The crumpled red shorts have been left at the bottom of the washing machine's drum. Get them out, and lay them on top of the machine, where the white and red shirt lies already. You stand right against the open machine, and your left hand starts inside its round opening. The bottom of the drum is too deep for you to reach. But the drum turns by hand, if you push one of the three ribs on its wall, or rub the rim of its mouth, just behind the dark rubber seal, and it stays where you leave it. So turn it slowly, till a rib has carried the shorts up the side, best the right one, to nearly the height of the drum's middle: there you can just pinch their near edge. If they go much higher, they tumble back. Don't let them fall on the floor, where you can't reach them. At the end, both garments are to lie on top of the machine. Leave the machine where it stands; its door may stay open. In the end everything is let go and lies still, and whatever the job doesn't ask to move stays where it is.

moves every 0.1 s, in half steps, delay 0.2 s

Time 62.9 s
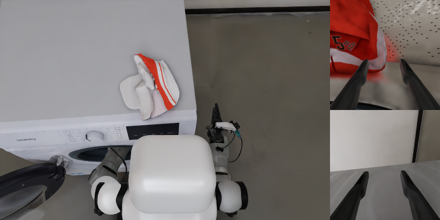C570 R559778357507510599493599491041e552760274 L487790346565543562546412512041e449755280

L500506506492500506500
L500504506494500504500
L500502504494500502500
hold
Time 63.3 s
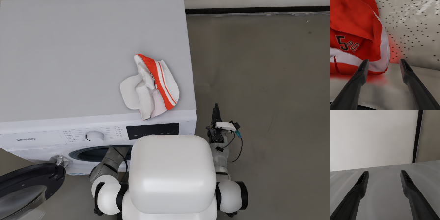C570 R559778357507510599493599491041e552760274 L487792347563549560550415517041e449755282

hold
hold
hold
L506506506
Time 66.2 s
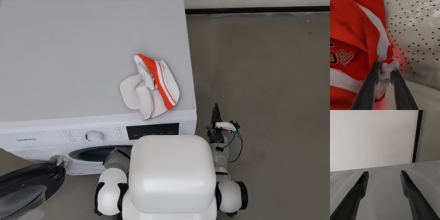C570 R559778357507510599493599491041e552760274 L495798353563553557551417522013e462751293

L498502500500500500489
hold
hold
hold
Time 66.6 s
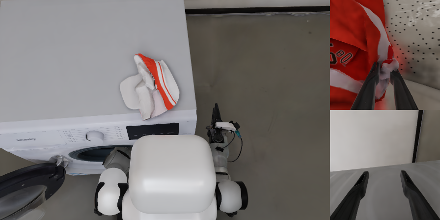C570 R559778357507510599493599491041e552760274 L495798353563554557551417522013e462751293

hold
hold
L480484495504492496490
L457470490508484492490
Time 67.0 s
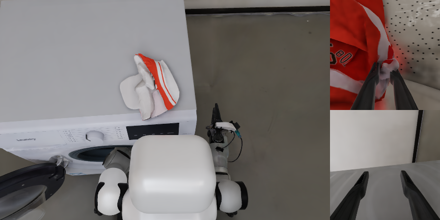C570 R559778357507510599493599491041e552760274 L495798353563553557551417522013e460751291

L443470485508480492490
L445470485508480492490
L467484490506488496490
L488498495
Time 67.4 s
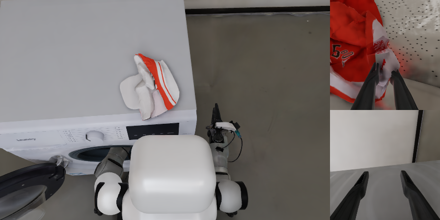C570 R559778357507510599493599491041e552760274 L485791352558545567542412522012e453754285

hold
hold
hold
hold
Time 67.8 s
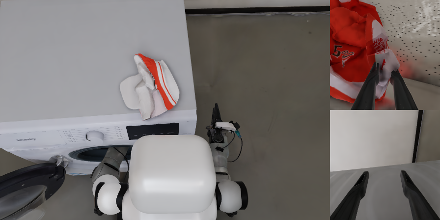C570 R559778357507510599493599491041e552760274 L484791351557545569542412522012e450755282

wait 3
L476480499514492505490
L450458499527486511490
L439454483531482512490
L440456473531480512490
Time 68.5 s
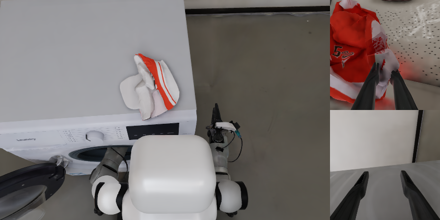C570 R559778357507510599493599491041e552760274 L479786351552539576544412516012e448755278

L460474470518486507490
L479486475510492503490
L485490477510494503490
L487490477510494505490
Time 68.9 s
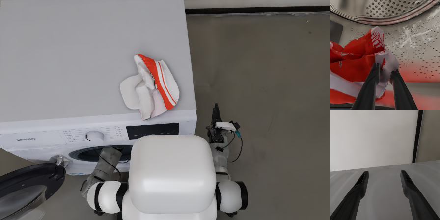C570 R559778357507510599493599491041e552760274 L470779346541529586548413507012e442755269

L487490477508494504490
L485490477508494504490
L489492481506494504490
L493494478504494502490
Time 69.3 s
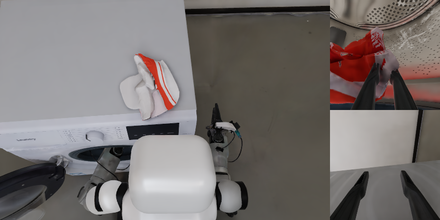C570 R559778357507510599493599491041e552760274 L467777341536524590551414503012e440755264

L493494474504494502490
L493496472504496504490
L493498472504496504490
L493496472506494504490
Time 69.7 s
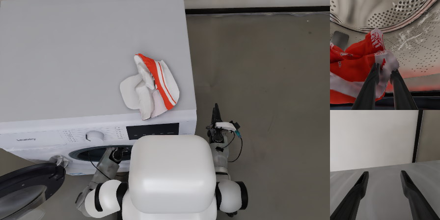C570 R559778357507510599493599491041e552760274 L465775336531522592552415502012e439754259

L495496472506494504490
L495496472504494502490
L495494472504494502490
L494496470504496502490
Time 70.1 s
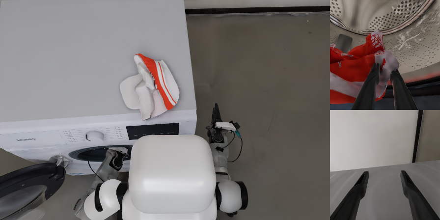C570 R559778357507510599493599491041e552760274 L464775331526519595554416502012e438752253

L496498470502496502490
L496500470502496502490
L496500470502496502490
L496500470500496502490
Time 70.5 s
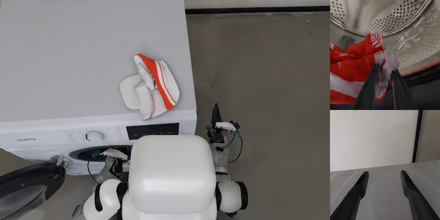C570 R559778357507510599493599491041e552760274 L463774325523517596556417501012e438751248

L497498472500496502490
L497498472502494504490
L496500470502494504490
L499502482
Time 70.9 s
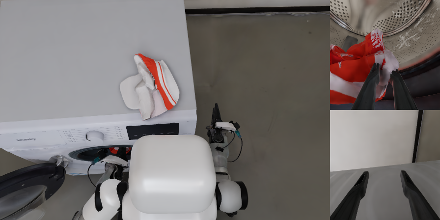C570 R559778357507510599493599491041e552760274 L462773319519516597558418503012e437748243

L499500482
L499496476500496500490
L496498470500494502490
L496500470
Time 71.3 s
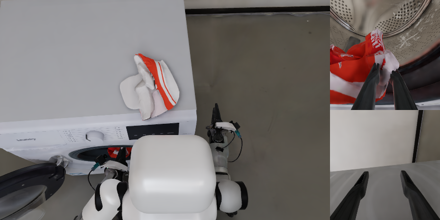C570 R559778357507510599493599491041e552760274 L461773315516516597558419504012e438746239

L496498470500496502490
L496498470500494504490
L496498470
L496498470500496500490
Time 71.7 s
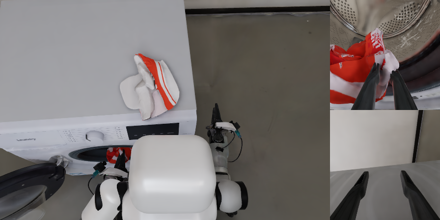C570 R559778357507510599493599491041e552760274 L460773309512516598560420506012e438743235

L499500482
L499498484500496502490
L497496476500496502490
L496496470498494502490
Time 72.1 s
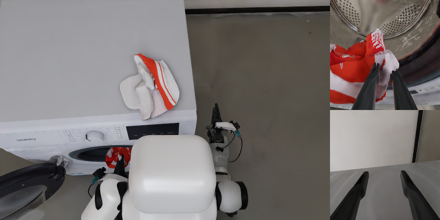C570 R559778357507510599493599491041e552760274 L459772304509515598561421507012e438740232

L496496470498494502490
L497498472498494502490
L497496472500496502490
L496496470500496502490
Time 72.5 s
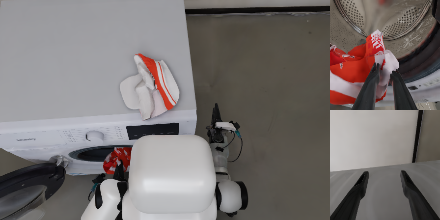C570 R559778357507510599493599491041e552760274 L458771298504517599562422510012e439737228

L494496470498494502490
L497498482
L497498482500496502490
L495494476500494504490
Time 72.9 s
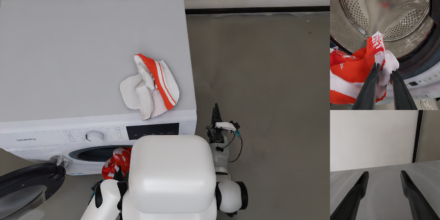C570 R559778357507510599493599491041e552760274 L457771293501517599563423513012e439733225

L495496472498492502490
L495494472498492502490
L495494472498492504490
L493494472498492504490
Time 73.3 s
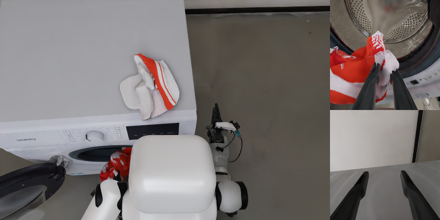C570 R559778357507510599493599491041e552760274 L456769288495517598564425516012e440730223

L493494472500492502490
L495494472500492502490
L491496474498492504490
L489494475498490506490
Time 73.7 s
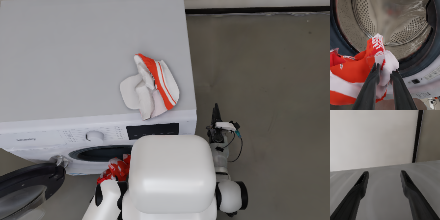C570 R559778357507510599493599491041e552760274 L454768283489517598565427520011e442726221

L487492475498488506490
L487492475498488506490e494486498
L487492475500488508490e490488501
L489494477498490506490
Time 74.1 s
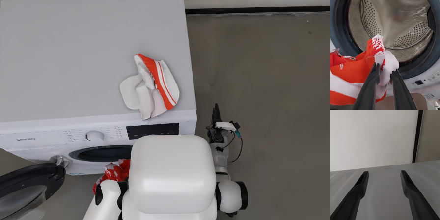C570 R559778357507510599493599491041e552760274 L451766277479517596567430526011e443723219

L485492481498490506490
L479488485500488508490
L475488487503486510490
L475488487503486510490e488494505
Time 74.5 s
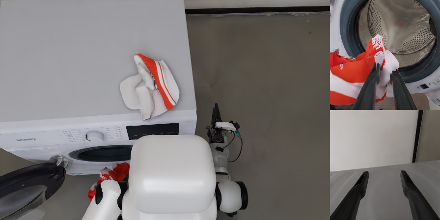C570 R559778357507510599493599491041e552760274 L448764273471515595568434531011e442720219

L479490487503488510490e486496507
L464480492505484516490
L444468493509476522490
L436456497513476525490
